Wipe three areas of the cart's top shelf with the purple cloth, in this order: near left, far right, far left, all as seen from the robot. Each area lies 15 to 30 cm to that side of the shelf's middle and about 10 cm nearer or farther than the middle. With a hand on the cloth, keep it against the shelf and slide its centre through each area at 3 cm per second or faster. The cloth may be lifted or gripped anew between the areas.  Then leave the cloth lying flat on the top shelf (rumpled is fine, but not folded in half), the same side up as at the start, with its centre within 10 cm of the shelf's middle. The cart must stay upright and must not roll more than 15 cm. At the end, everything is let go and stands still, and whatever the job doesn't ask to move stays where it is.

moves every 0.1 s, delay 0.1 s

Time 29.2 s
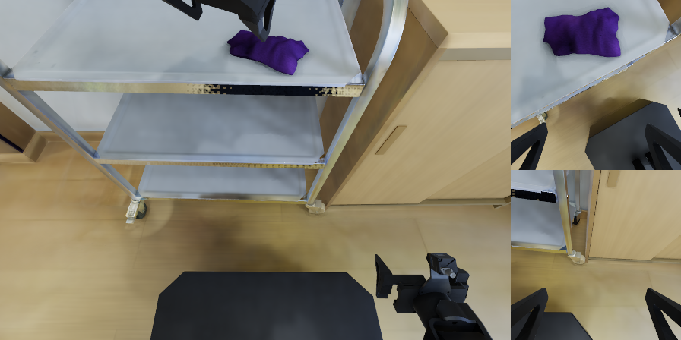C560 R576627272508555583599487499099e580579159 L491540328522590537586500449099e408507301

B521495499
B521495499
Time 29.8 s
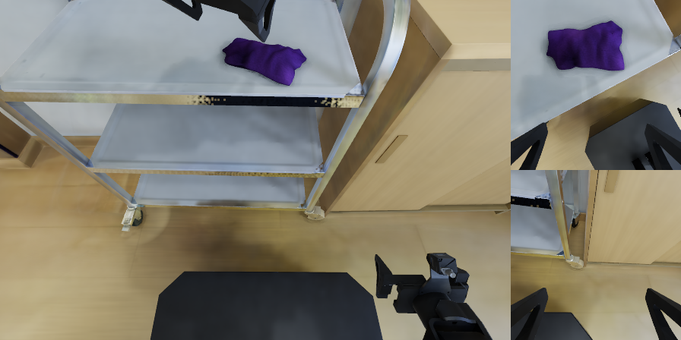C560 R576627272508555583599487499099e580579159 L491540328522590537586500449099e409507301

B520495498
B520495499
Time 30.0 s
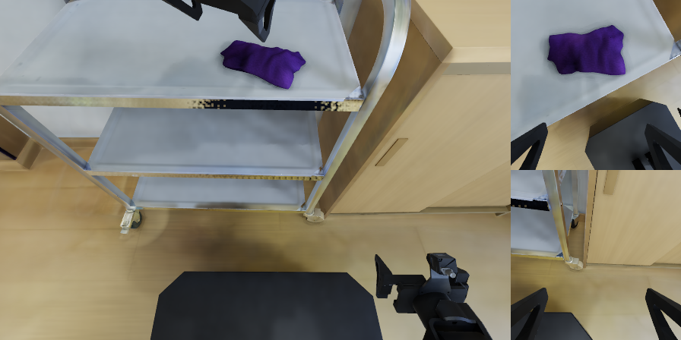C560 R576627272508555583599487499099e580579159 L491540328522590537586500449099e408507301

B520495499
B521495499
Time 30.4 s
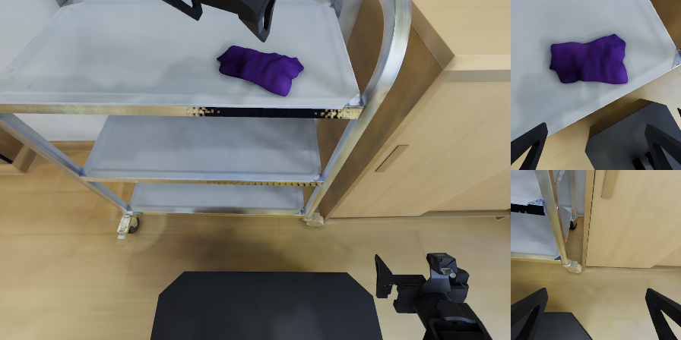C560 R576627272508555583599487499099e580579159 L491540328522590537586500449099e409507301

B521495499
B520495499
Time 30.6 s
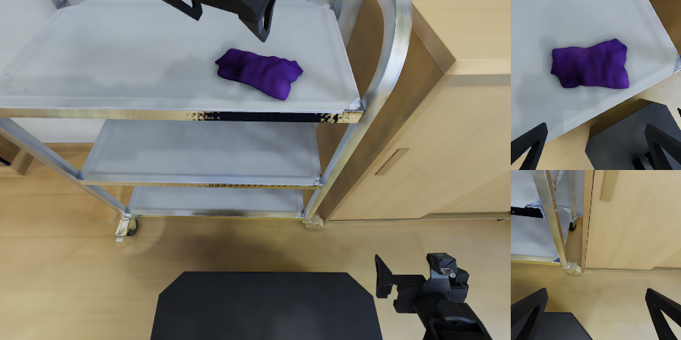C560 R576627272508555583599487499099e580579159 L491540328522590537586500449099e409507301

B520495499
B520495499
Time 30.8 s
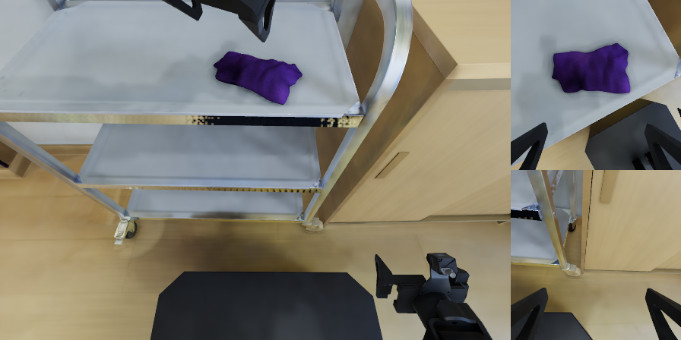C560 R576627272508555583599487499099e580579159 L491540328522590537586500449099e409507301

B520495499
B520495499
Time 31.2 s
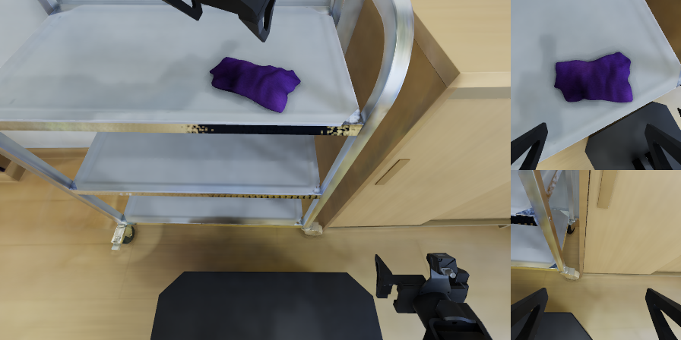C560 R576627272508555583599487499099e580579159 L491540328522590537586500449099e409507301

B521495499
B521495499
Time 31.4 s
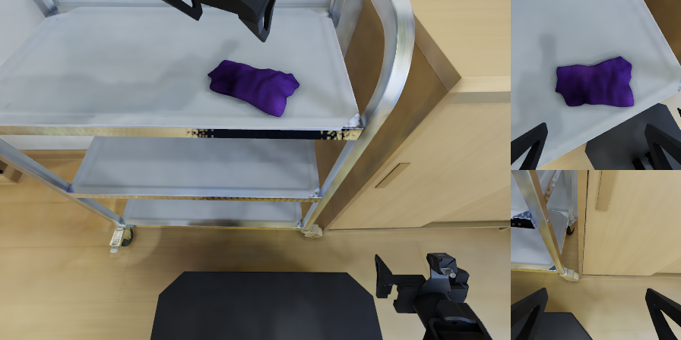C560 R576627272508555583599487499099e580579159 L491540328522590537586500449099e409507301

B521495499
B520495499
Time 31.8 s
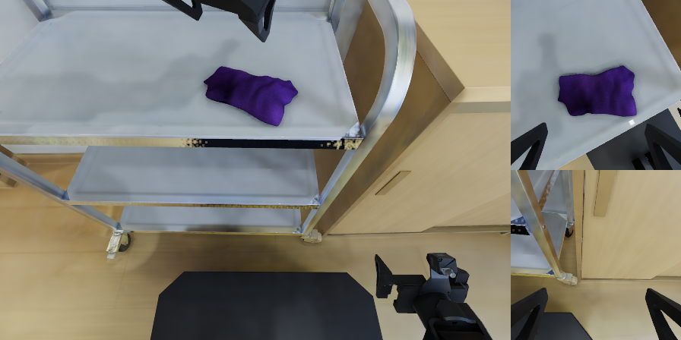C560 R576627272508555583599487499099e580579159 L491540328522590537586500449099e409507301

B520495499
B520495498
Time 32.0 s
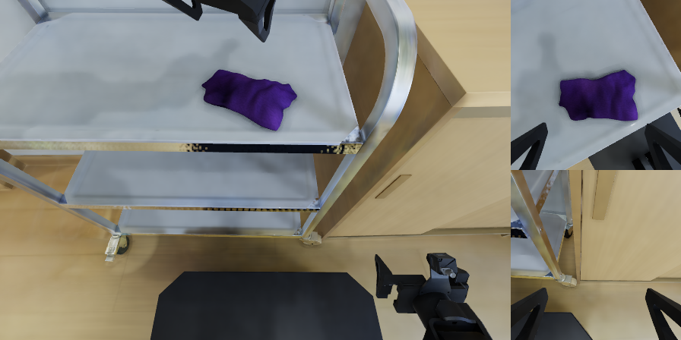C560 R576627272508555583599487499099e580579159 L491540328522590537586500449099e409507301

B521495499
B521495499
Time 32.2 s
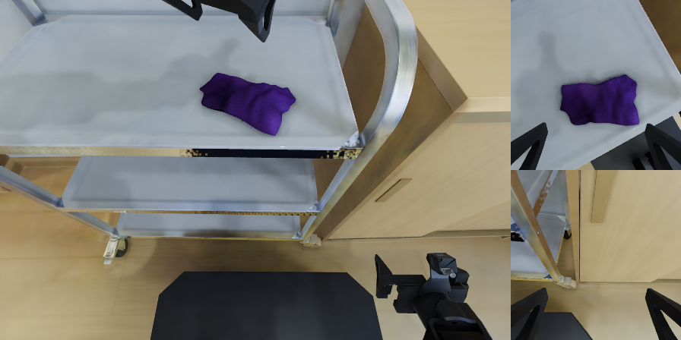C560 R576627272508555583599487499099e580579159 L491540328522590537586500449099e408507301

B521495499
B520495499
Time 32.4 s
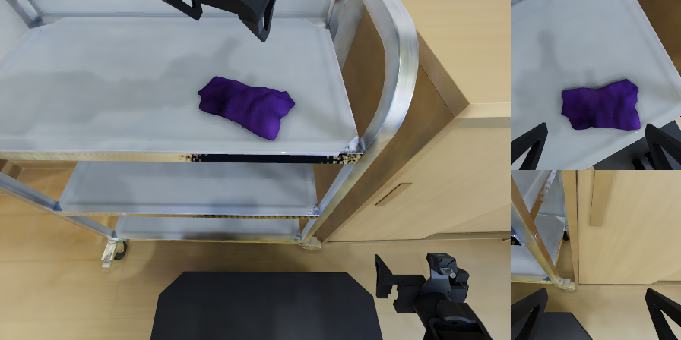C560 R576627272508555583599487499099e580579159 L491540328522590537586500449099e409507301

B520495499
B520495499
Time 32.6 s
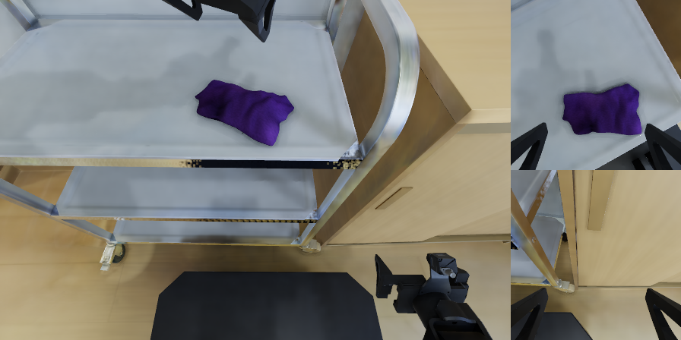C560 R576627272508555583599487499099e580579159 L491540328522590537586500449099e409507301

B520495499
B520495499
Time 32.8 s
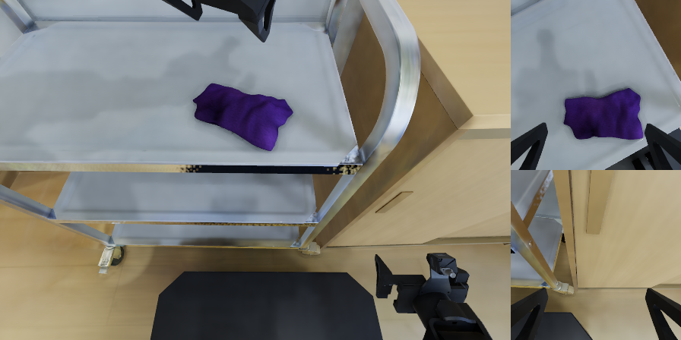C560 R576627272508555583599487499099e580579159 L491540328522590537586500449099e409507301

B516496499
B511497499
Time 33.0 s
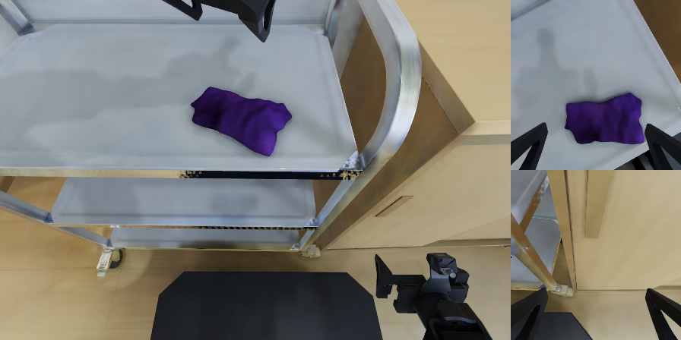C560 R576627272508555583599487499099e580579158 L491540328522590537586500449099e408507301

B506498499
hold
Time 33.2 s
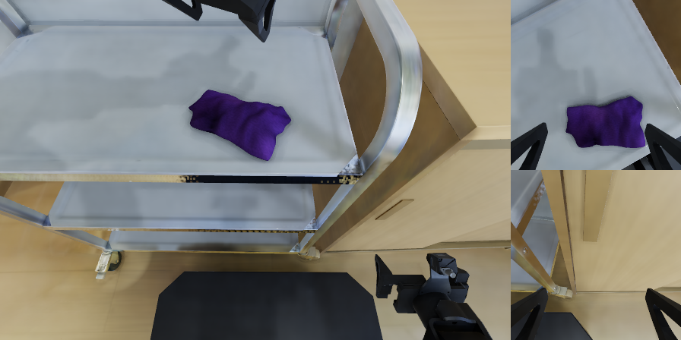C560 R576627272508555583599487499099e580579158 L491540328522590537586500449099e408507301

hold
hold
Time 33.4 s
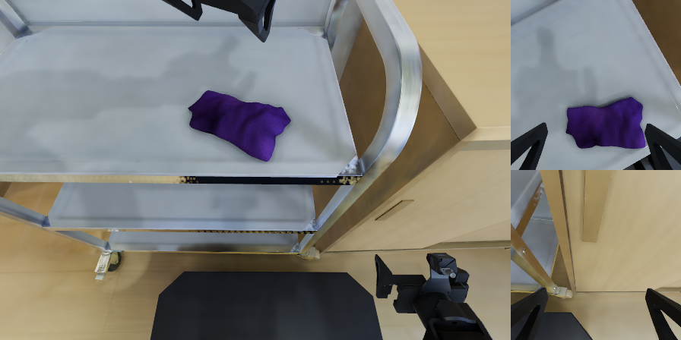C560 R576627272508555583599487499099e580579159 L491540328522590537586500449099e409507302

hold
L502512490
L503523481
L504525477498503502500
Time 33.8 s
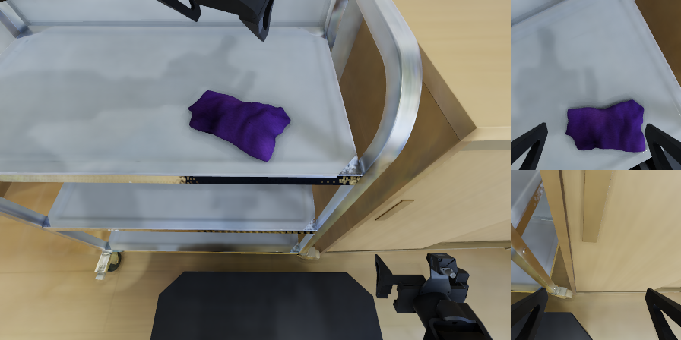C560 R576627272508555583599487499099e580579159 L490542328521590539588499453099e409508302

L504526477499504502500e504499502
L505527480501503500500e506499503
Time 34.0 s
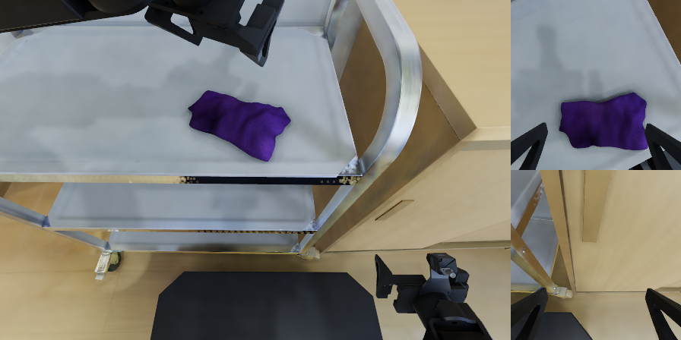C560 R576627272508555583599487499099e580579159 L490548325521590537588499453099e409510302

L503522480500505502500
L505521483500505501500
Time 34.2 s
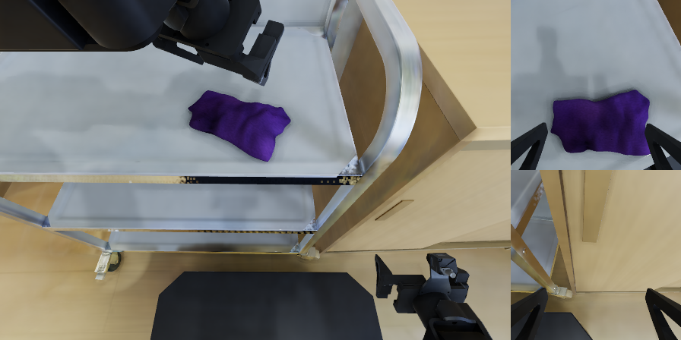C560 R576627272508555583599487499099e580579159 L491553322521590538588500452099e410510303

L505528485499503501500
L504530483498503501500e507510505
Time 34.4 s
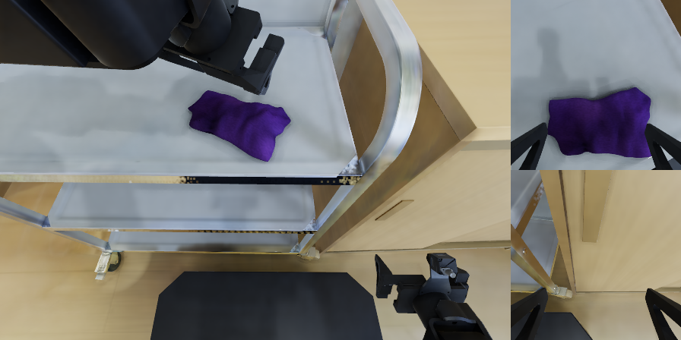C560 R576627272508555583599487499099e580579159 L491557321521590538588500452099e410512303

L504516488500503500500e504501502
L502510491500503501500
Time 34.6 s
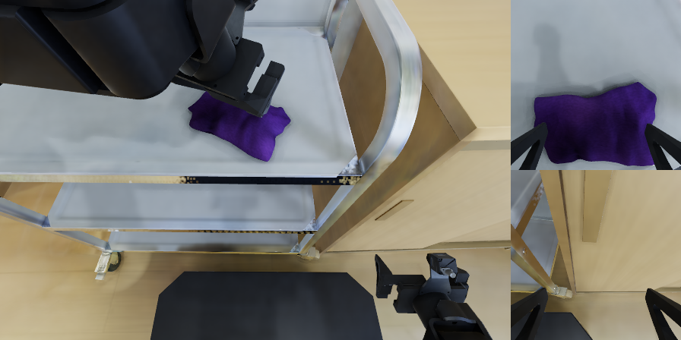C560 R576627272508555583599487499099e580579159 L491563319521591537587500451099e411514304

L503510495501503500500
L502513494
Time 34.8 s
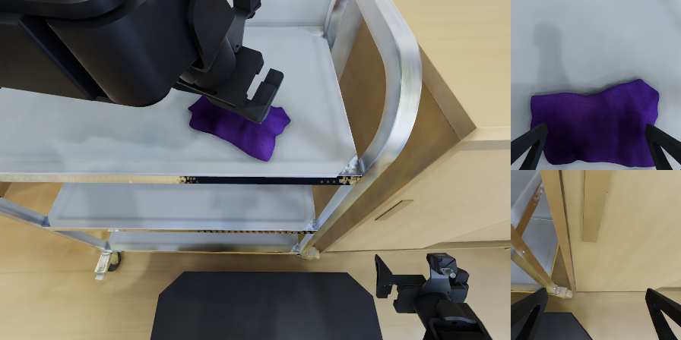C560 R576627272508555583599487499099e580579159 L491564319521590537587500451099e412515304

L502513492
L502510493
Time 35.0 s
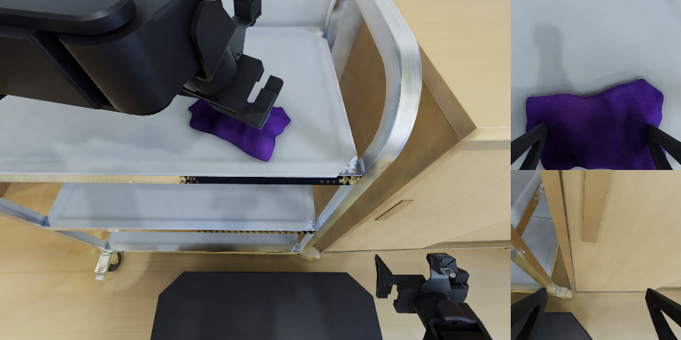C560 R576627272508555583599487499099e580579159 L492566319521590538587500451099e412516304

L501512492
L501514492498502501500
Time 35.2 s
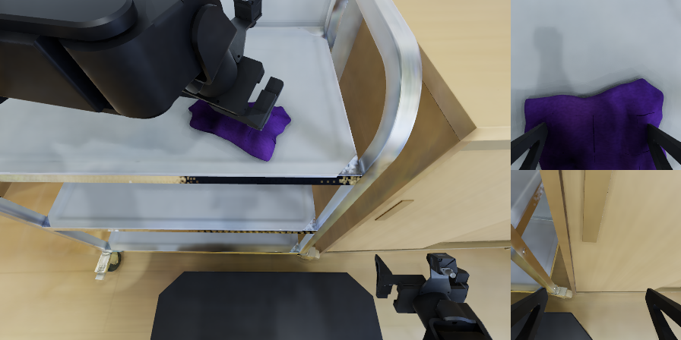C560 R576627272508555583599487499099e580579159 L492567319522589539587500450099e412517304

L500516491497502502500
L500517491497502502500
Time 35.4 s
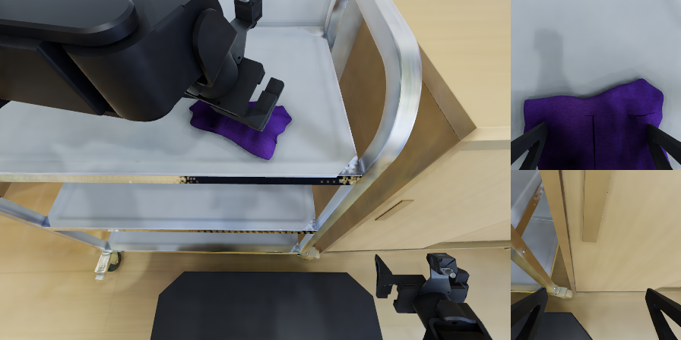C560 R576627272508555583599487499099e580579159 L492567319522589540587500450099e412517304

L499516490496502502500
L499515489496502502500
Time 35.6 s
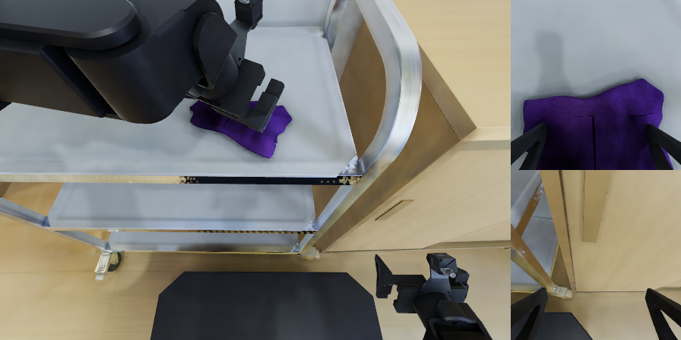C560 R576627272508555583599487499099e580579159 L492567319523588541587501450099e412518304

L499515489496502502500
L498514490496502502500
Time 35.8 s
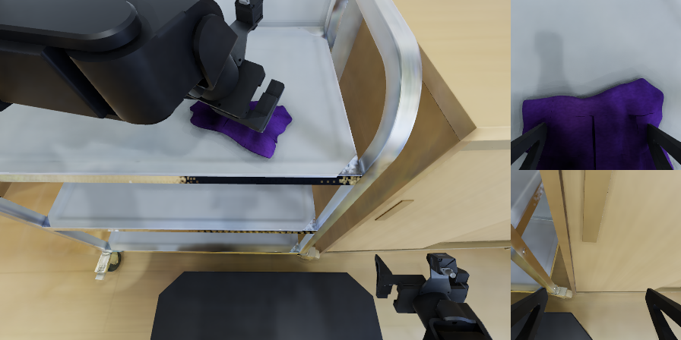C560 R576627272508555583599487499099e580579159 L492568319523588541587501450099e412518304

L498514490496501502500
L498514490496501503500
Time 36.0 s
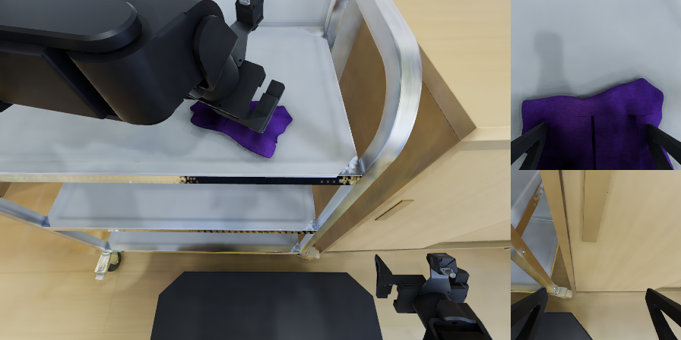C560 R576627272508555583599487499099e580579159 L493568319523588541586501450099e412518304

L498514490496501503500
L498513490496502502500
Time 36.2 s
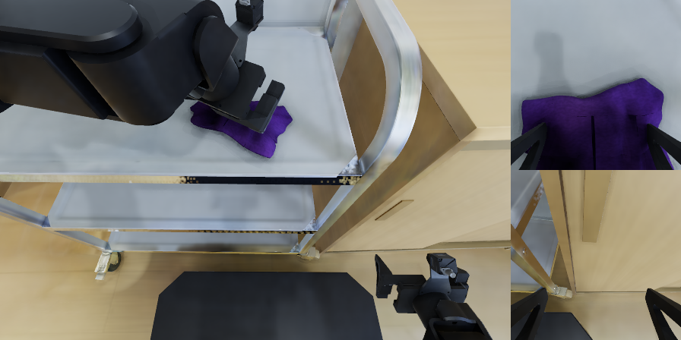C560 R576627272508555583599487499099e580579159 L493568319523588541587501450099e412518304

L498513490496502502500
L498513490496501502500
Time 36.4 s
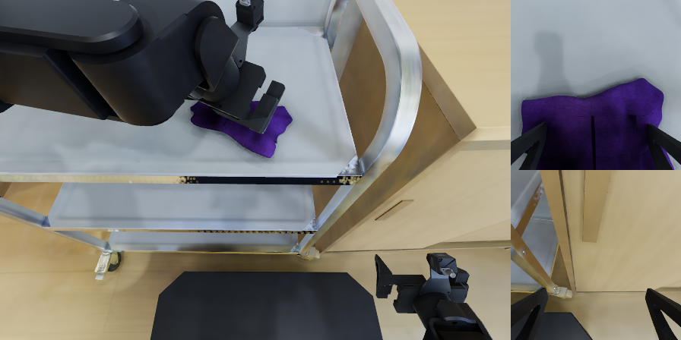C560 R576627272508555583599487499099e580579159 L493568319523588541586501450099e412518304

L499513490496501502500
L498513490496501502500
L498513490496501502500
L498513490496501502500
L484513489496499502500
L470513489496497502500
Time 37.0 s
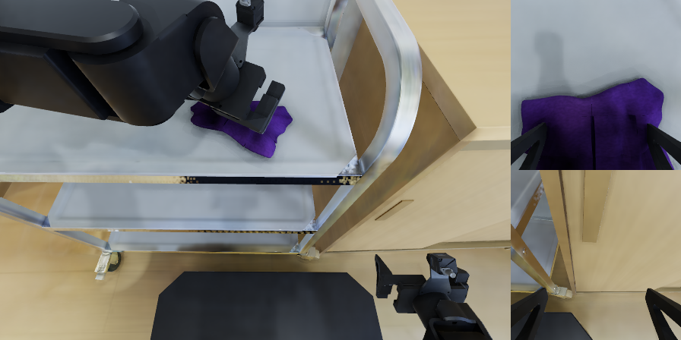C560 R576627272508555583599487499099e580579159 L493568319523588541586501450099e411518304

L459513487495496502500
L456513488495494502500
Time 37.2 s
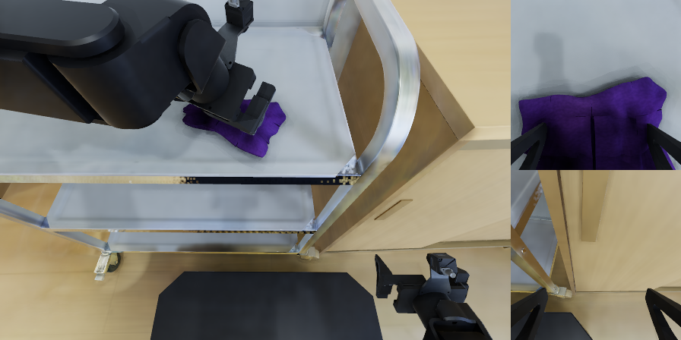C560 R576627272508555583599487499099e580579159 L487568319522588541587501451100e407518301

L458512488495494502500
L460511488495495501500
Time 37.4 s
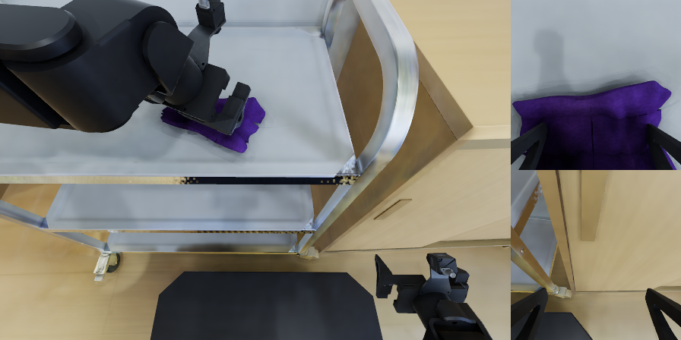C560 R576627272508555583599487499099e580579159 L479568319520588542589501455100e400518296

L459511488496494501500
L459511489496494501500
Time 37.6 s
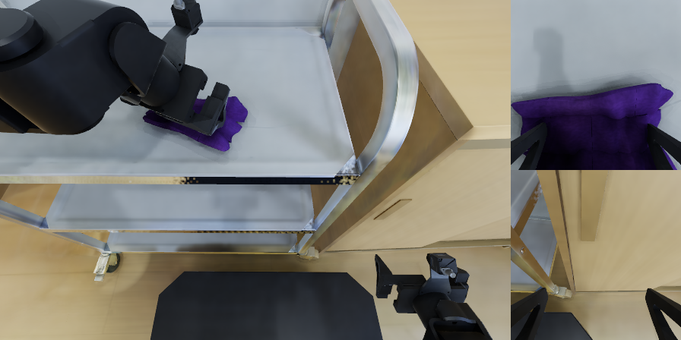C560 R576627272508555583599487499099e580579159 L472569318519589543591501458100e393518291

L460511488495495501500e468509463
L458511489495493501500e469510461
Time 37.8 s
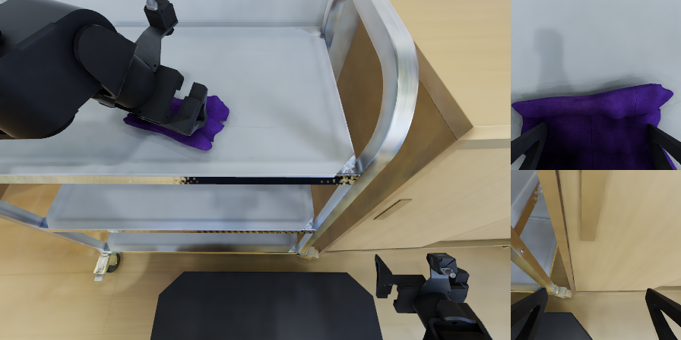C560 R576627272508555583599487499099e580579159 L465569318517589543592501461100e386518284

L459511490496493501500
L460510490496493501500
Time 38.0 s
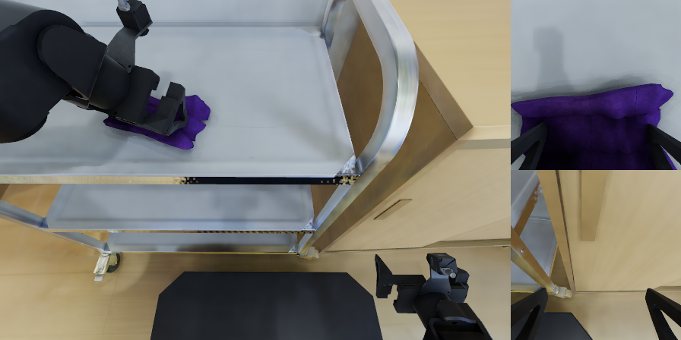C560 R576627272508555583599487499099e580579159 L457569318515589544594501465100e381519276

L459511490495493501500
L459510491495493501500
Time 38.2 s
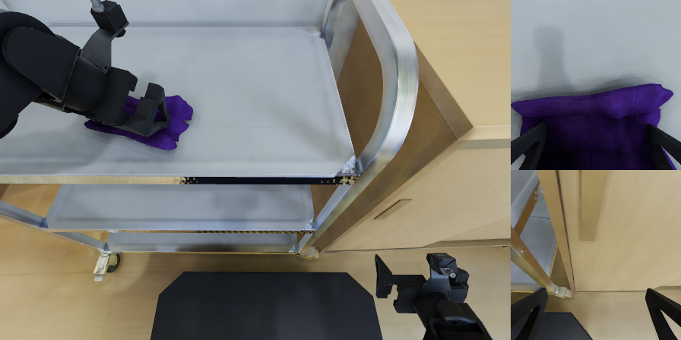C560 R576627272508555583599487499099e580579159 L450569317514589544595501468100e376518269

L457510494496491501500
L455510496497491500500
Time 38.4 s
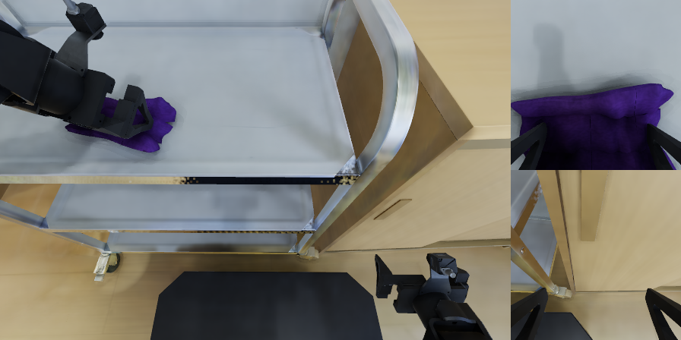C560 R576627272508555583599487499099e580579159 L443569316513589544596501471100e372517261

L455510496496491500500
L453510497496490501500
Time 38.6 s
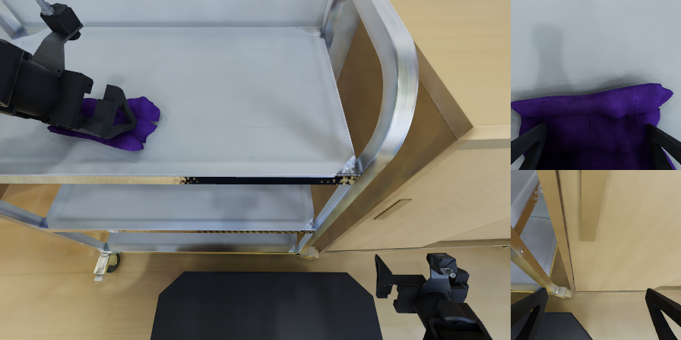C560 R576627272508555583599487499099e580579159 L436569315512589545596500474100e369516253

L455510497496491501500
L455510496496491501500
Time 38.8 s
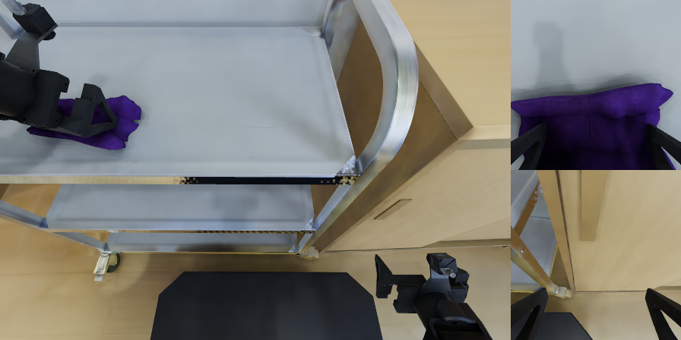C560 R576627272508555583599487499099e580579159 L429569316510589545597500477100e367514246

L453510497496490501500
L453510497496491501500
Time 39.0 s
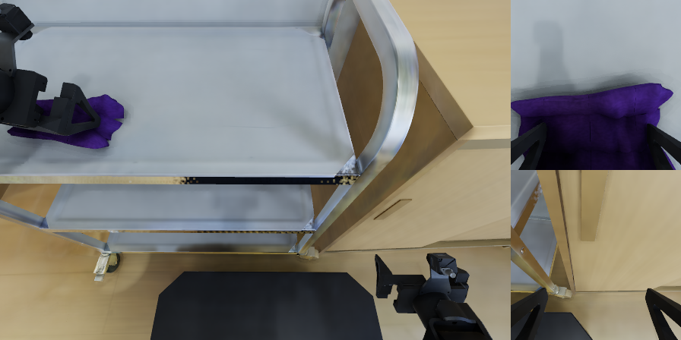C560 R576627272508555583599487499099e580579159 L422569316508589545598500481100e366513240

L453510497496491501500
L452510497496491500500
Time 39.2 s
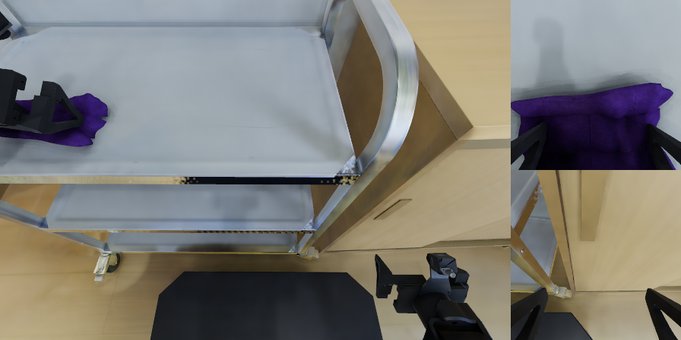C560 R576627272508555583599487499099e580579159 L414569316507589545599501484100e365511235

L453510498497492500500
L452510498497492501500
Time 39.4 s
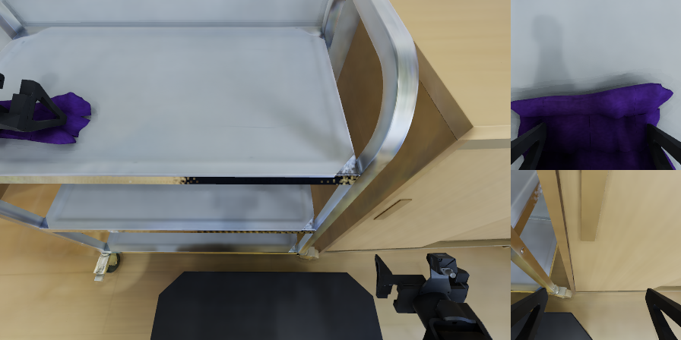C560 R576627272508555583599487499099e580579159 L407569316506589545599500487100e365510231

L455510501496493501500
L458510505496494501500
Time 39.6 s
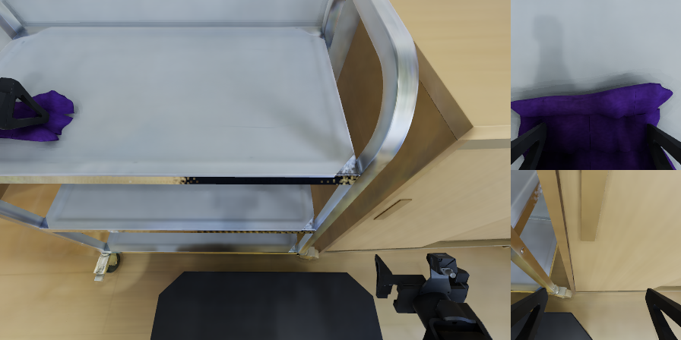C560 R575627272508555583599487499099e580579159 L400569317504589546599500490100e365509228

L485509508496496500500
L510509509496498500500
